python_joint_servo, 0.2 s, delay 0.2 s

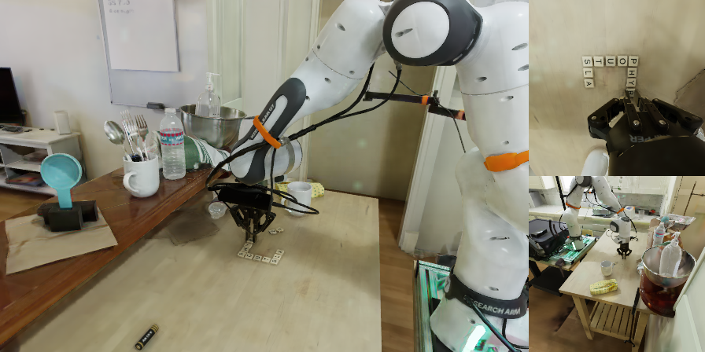R joints 24 24 -31 -128 24 148 59, 537 -77 16, 1 0 -100, 100 9 1, 17. Camera 209 639 517, 36 -86 -37, -92 -40 4
arm.servo_j([0.412, 0.422, -0.535, -2.235, 0.413, 2.578, 1.035])
arm.gripper.move(0.017)

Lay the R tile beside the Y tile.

arm.servo_j([0.409, 0.419, -0.535, -2.232, 0.415, 2.565, 1.031])
arm.gripper.move(0.031)
